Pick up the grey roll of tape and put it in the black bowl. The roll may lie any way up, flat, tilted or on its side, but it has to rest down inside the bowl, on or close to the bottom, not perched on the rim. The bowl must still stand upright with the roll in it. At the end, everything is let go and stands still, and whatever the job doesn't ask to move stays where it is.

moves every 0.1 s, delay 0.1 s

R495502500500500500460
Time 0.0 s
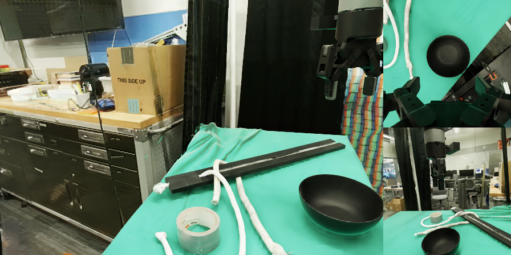C518 R585532378500600498597500524085

R491504499500500500460
R472513497500500500460
R454521496
R435529494500500500472
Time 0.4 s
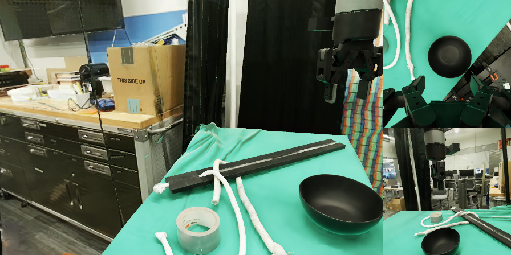C518 R581533378500600498597500524055

R421536492500500500487
R412540491
R407543490
R405545489
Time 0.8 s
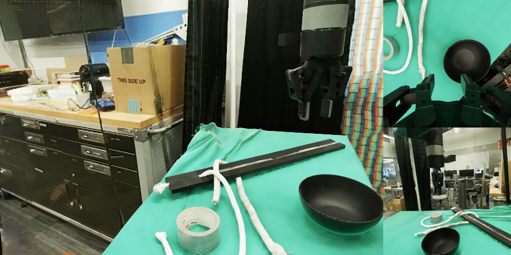C518 R562541377500600498597500524042

R404547489
R406552489501500500500
R408556489
R414564490
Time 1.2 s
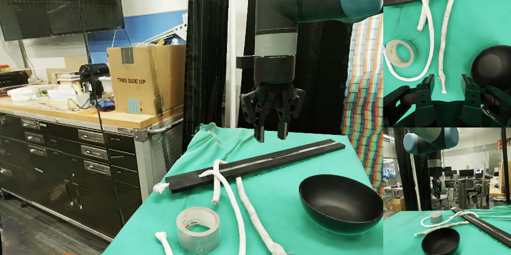C518 R539553375500600499597500524042

R420570490
R434575492
R447577493
R463570494
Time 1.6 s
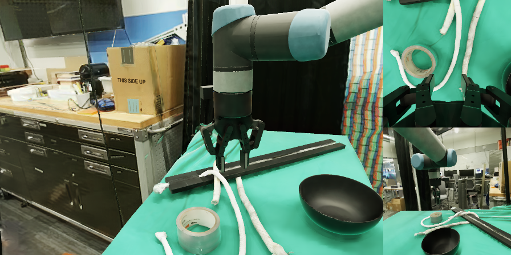C518 R521569374500600499597500524042

R476562496
R500500500
R500500500
R503491500
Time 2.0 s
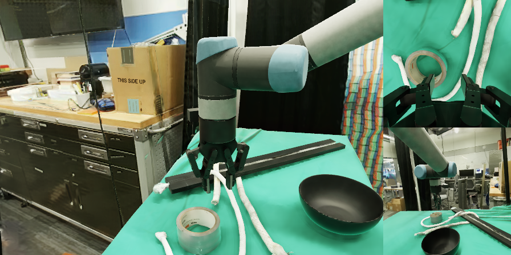C518 R516577374500600500597501524042

R503488500
R502491501
R502493501
R502496501
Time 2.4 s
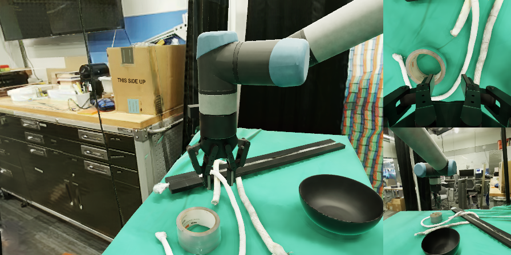C518 R517574374500600499597500524042

R501497500
hold
hold
hold
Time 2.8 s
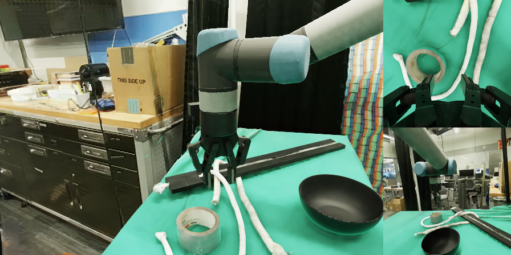C518 R517573374500600499597500524042

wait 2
R500503500
R499504500499500500500
R498511499496500499500
R496517498493500499500
R495524497491500498500
R494527496489500497500
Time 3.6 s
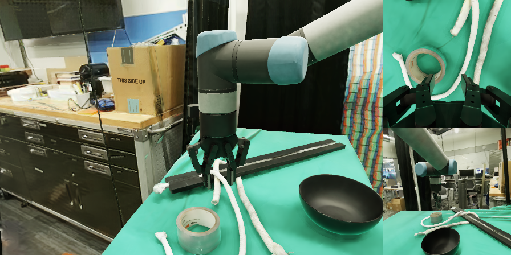C518 R517575374500600496597501524042

R494527496489500497500
R494526496490500497500
R496521497492500498500
R497516498494500498500
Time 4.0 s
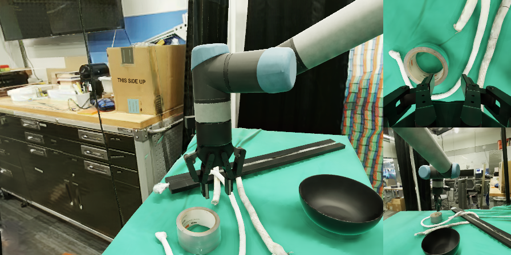C518 R515581373503599488597501524042

R498511498496500499500
R499507499
R499505499
R500504499
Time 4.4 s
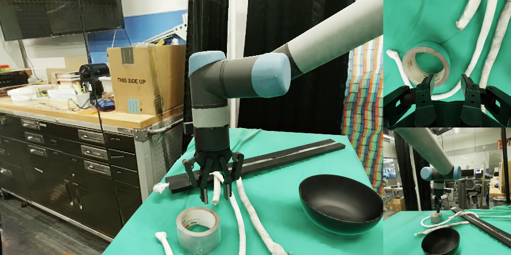C518 R515583373503599485597501524042

R500503499
R500503500
hold
hold
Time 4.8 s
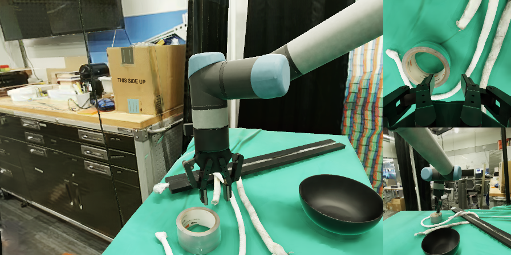C518 R515584373503599484597501524042

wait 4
R500502500
R500505500
R500515500
R500526500
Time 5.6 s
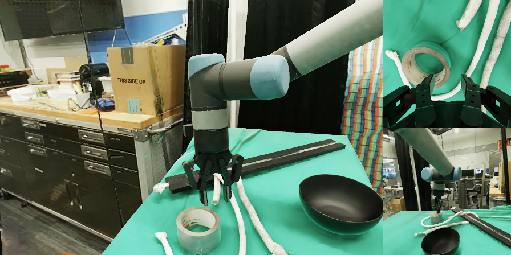C518 R514585373503599484597501524042

R500535499
R501541499
R501539499
R501535499
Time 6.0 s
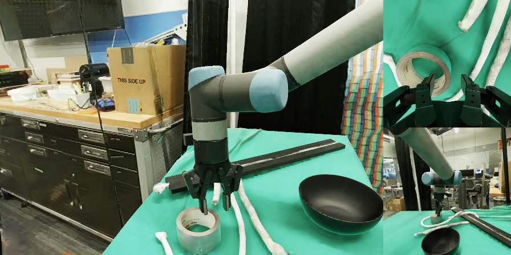C518 R514593373503599484597501524042

R501526499
R501519499
R502512499
R502508499
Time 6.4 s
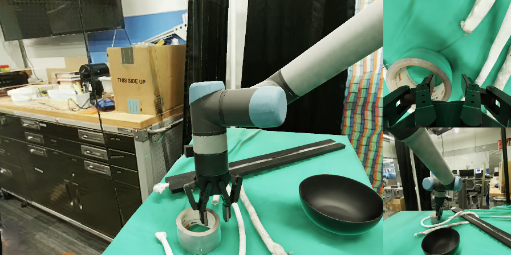C518 R514598373503599484597501524042

R502505499
R501503499
R501502499
R501502499
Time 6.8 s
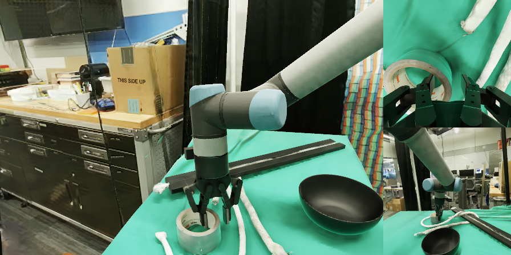C518 R514599373503599484597501524042

hold
hold
hold
R500500500501500500460
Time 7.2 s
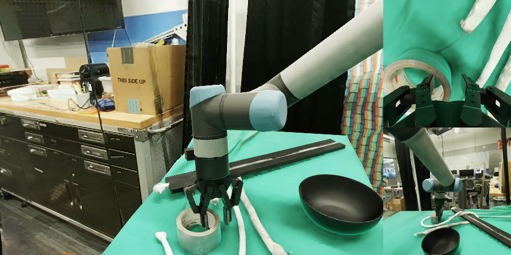C518 R515600373503599484597501524042

R500500500501500500460
R500499500500500500460
hold
R499499499500500500473
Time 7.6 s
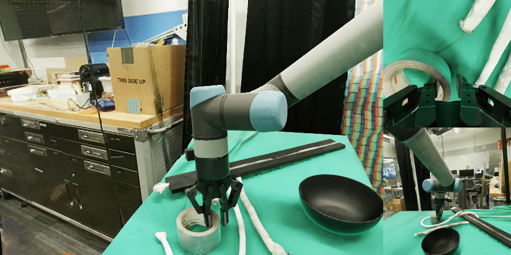C518 R515600373503599485597500524013

R499499499500500500487
R499496499500500500487
R499492500500500500487
R500475500
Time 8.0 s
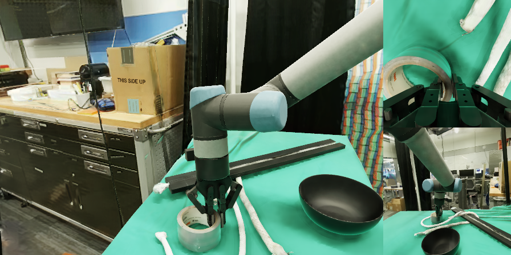C518 R515600373504599484597500524013

R500459500
R506437501
R513420502
R534419504
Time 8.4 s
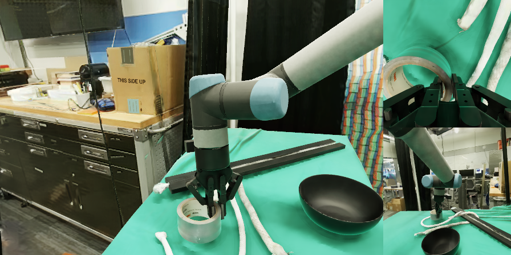C518 R516590372504599484597500524013

R553423506
R574442508
R589460509
R599477510
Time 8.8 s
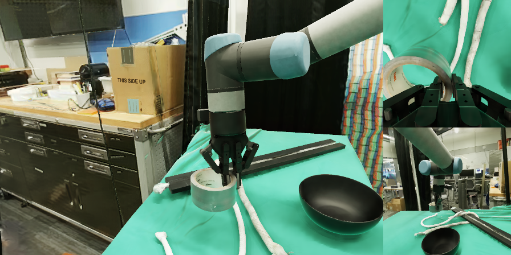C518 R529573374504599484597500524013

R604489510
R607495510
R608499509
R608500509
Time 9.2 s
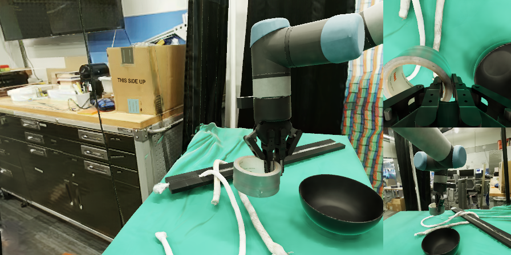C518 R554570376504599485597500524013

R608501509
R602503508
R597506507
R580511505
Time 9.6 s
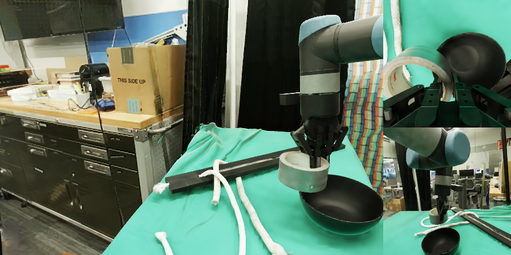C518 R579570378503599485597500524013

R564515504
R543515502
R527513502
R515509501
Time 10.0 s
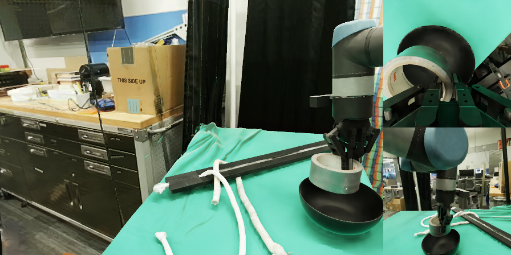C518 R593573379503599484597500524013

R508505501
R504503501
R502501501
hold
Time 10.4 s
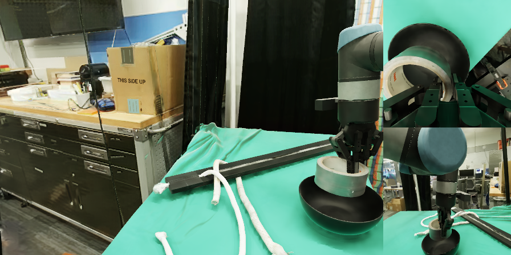C518 R595574379503599484597500524013

hold
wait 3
R500504500
R500507500
R500521500
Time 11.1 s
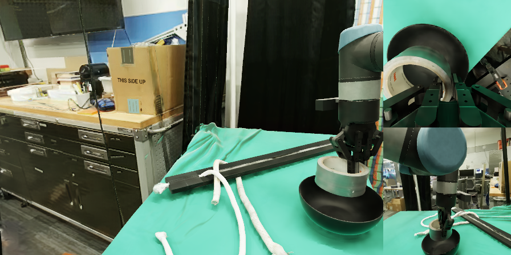C518 R595575379503599485597500524013

R500533499
R500543499
R500550499
R500548499
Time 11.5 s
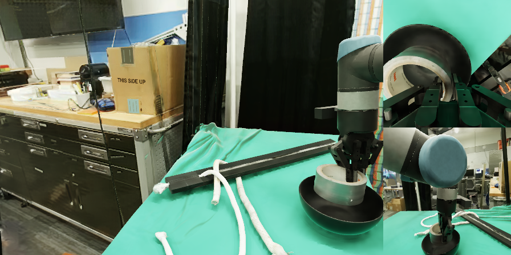C518 R595581379503599485597500524013

R500545499
R500537499
R500530499
R500521499
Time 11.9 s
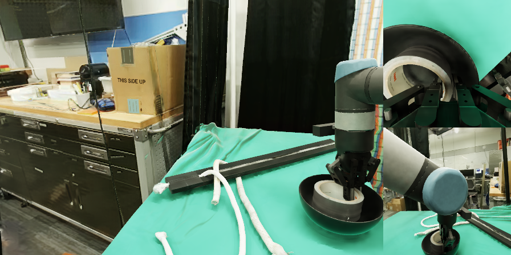C518 R595593379503599485597500524013

R500514499
R500508499
R500505499
R500503499
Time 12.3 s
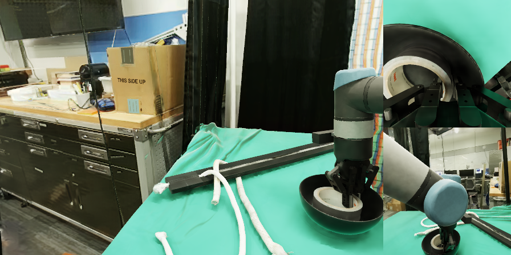C518 R595596379503599485597500524013

R500502499
R500502498
R500501498
R500501498
R500501498
R499501498499500500514
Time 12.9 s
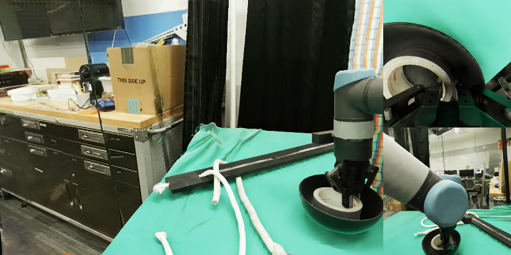C518 R595596379503599485597500524013

R499501498499500500511
R498501498499500500511
R497501498499500500511
R497498498
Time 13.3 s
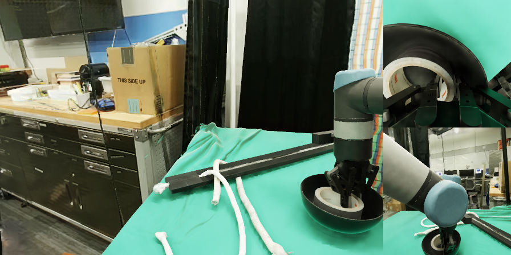C518 R595596379503599485597500524022

R498494498
R498476499
R498460499
R499438500
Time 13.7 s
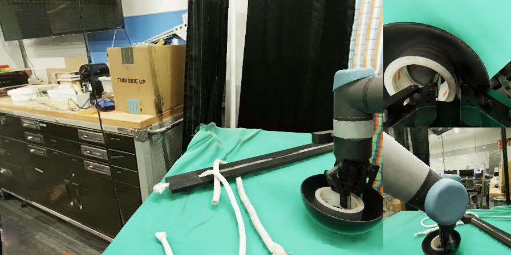C518 R595593379503599484597500524024

R499420500
R499416499
R499417499
R500435498
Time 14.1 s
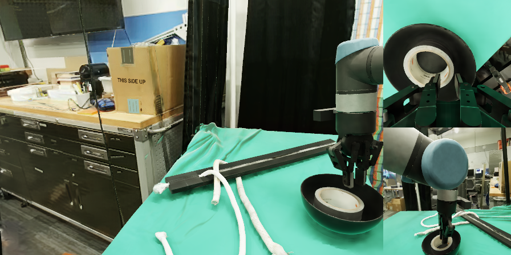C518 R595576379503599484597500524024

R500452498
R500470499
R499482499
R499490500
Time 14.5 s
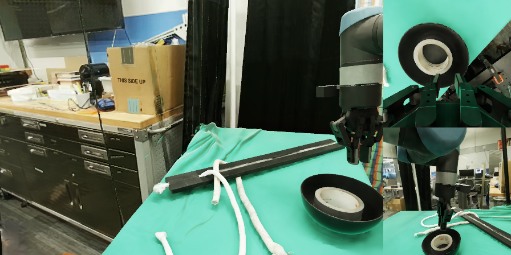C518 R595565379503599484597500524024

R499494500
R499496500
R499497500
R499497500
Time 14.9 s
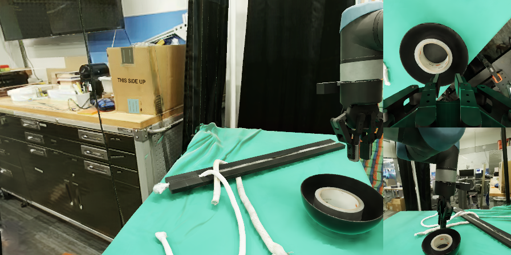C518 R595564379503599484597500524024

R499498500
hold
hold
hold
